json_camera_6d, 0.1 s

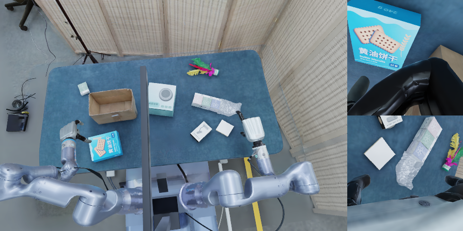R 319 36 1050, -28 -16 95, -29 -93 -24, 99, tips -1 79 128, -6 167 129, -18 82 83, -34 84 72, -50 83 64. L -452 90 1116, 48 13 86, -51 -76 40, 97, tips 0 75 131, 13 162 139, 23 81 92, 35 84 69, 52 85 62. Camera 1230, -1 -35 -94
{"right": {"position": [0.319, 0.036, 1.050], "rotation": [-0.916, 0.340, -0.212, -0.289, -0.927, -0.238], "gripper": 0.099, "thumb": [-0.001, 0.079, 0.128], "index": [-0.006, 0.167, 0.129], "middle": [-0.018, 0.082, 0.083], "ring": [-0.034, 0.084, 0.072], "little": [-0.050, 0.083, 0.064]}, "left": {"position": [-0.452, 0.090, 1.116], "rotation": [-0.712, 0.635, 0.301, -0.508, -0.761, 0.403], "gripper": 0.097, "thumb": [0.000, 0.075, 0.131], "index": [0.013, 0.162, 0.139], "middle": [0.023, 0.081, 0.092], "ring": [0.035, 0.084, 0.069], "little": [0.052, 0.085, 0.062]}}

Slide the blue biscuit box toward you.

{"right": {"position": [0.319, 0.036, 1.050], "rotation": [-0.916, 0.340, -0.212, -0.289, -0.927, -0.238], "gripper": 0.099, "thumb": [-0.001, 0.079, 0.128], "index": [-0.006, 0.167, 0.129], "middle": [-0.018, 0.082, 0.083], "ring": [-0.034, 0.084, 0.072], "little": [-0.050, 0.083, 0.064]}, "left": {"position": [-0.432, 0.091, 1.126], "rotation": [-0.706, 0.684, 0.182, -0.533, -0.683, 0.499], "gripper": 0.095, "thumb": [0.000, 0.075, 0.132], "index": [0.013, 0.162, 0.139], "middle": [0.023, 0.081, 0.092], "ring": [0.035, 0.084, 0.069], "little": [0.052, 0.085, 0.062]}}
